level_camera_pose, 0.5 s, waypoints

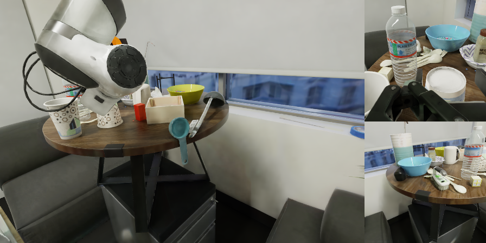R -262 109 604, -50 24 83, 85 0 52, 72. Camera 246, -2 37 93, 100 5 0
R434527401450524583585500552072

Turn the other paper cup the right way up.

R431538407450524583585500552072
